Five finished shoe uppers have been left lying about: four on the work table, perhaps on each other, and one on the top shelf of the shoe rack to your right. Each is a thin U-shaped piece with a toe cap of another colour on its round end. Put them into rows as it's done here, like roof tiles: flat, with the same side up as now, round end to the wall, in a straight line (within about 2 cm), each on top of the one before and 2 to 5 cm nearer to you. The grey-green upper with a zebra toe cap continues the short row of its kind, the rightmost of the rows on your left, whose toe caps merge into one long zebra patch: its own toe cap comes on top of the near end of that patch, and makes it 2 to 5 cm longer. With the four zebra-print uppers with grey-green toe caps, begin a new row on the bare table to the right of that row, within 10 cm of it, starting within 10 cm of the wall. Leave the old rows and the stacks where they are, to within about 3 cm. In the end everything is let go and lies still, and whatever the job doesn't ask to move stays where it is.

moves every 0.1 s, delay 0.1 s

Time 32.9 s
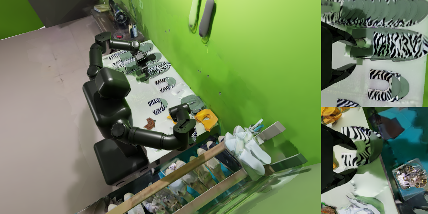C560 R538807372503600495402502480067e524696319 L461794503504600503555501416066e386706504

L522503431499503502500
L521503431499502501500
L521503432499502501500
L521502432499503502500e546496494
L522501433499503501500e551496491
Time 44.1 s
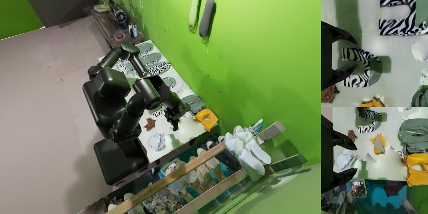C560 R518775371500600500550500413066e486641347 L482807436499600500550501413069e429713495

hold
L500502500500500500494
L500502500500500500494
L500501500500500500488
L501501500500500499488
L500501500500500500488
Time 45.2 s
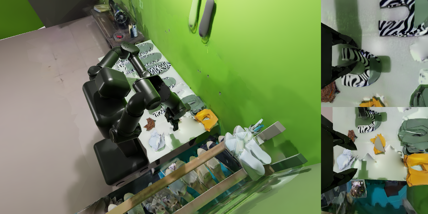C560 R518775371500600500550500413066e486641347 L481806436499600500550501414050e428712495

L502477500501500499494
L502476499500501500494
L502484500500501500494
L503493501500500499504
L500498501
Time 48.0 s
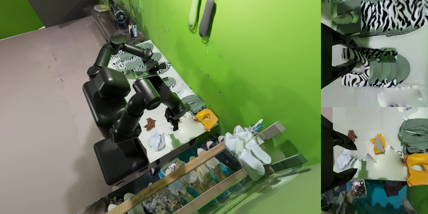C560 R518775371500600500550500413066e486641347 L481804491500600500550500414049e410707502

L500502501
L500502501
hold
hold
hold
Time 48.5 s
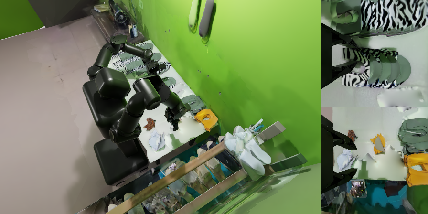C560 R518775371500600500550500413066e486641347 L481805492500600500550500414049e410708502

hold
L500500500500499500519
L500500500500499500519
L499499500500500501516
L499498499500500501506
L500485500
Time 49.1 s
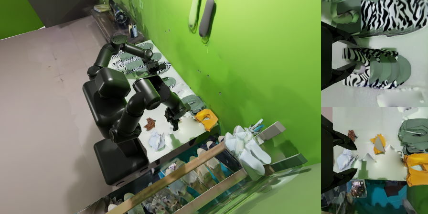C560 R518775371500600500550500413066e486641347 L480805491499600500551501414067e410707502

L500473501
L492460503
L483452504
L475453505
L471457505
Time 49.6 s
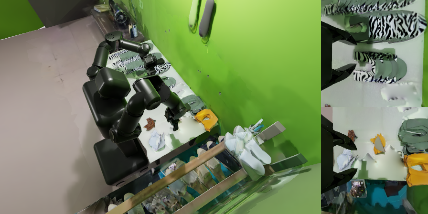C560 R518775371500600500550500413066e486641347 L474788492498600500551501414067e403702503

L475467504
L481475503
L490487501
L498495501e496494499
Le500494499
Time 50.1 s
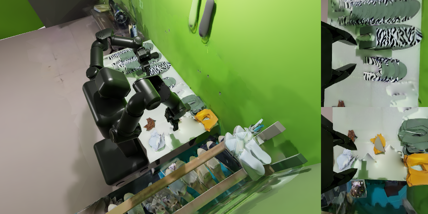C560 R518775371500600500550500413066e486641347 L465776494499600500551501414067e390700504

L501498501
hold
hold
hold
hold
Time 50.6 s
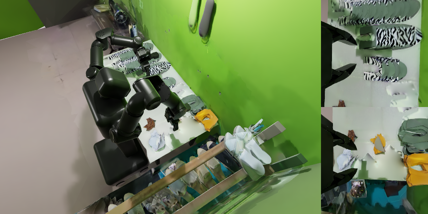C560 R518775371500600500550500413066e486641347 L465776494499600500551501414067e390698504

hold
hold
hold
hold
hold
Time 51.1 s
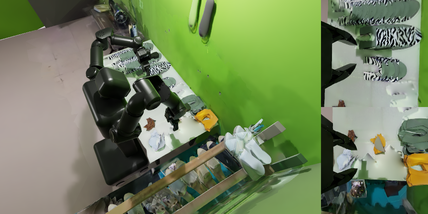C560 R518775371500600500550500413066e486641347 L465776494499600501551501414067e390698504

hold
hold
hold
hold
hold
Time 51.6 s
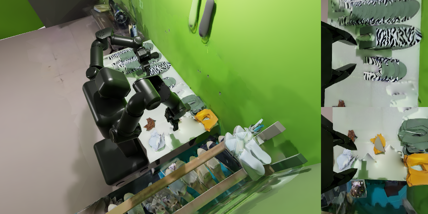C560 R518775371500600500550500413066e486641347 L465776494499600501551501414067e390698504

done
